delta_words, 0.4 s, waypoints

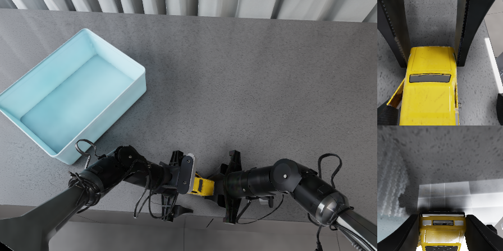R 56 665 139, -60 80 8, -14 -1 -99, 42. L 3 674 134, 64 76 -9, -13 -1 -99, 88. Camera 686, 0 91 42, 100 0 0

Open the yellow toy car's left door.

R right 0 tipaway 0 close 6 L right 8 up 4 tipnear 1 cw 3 open 1
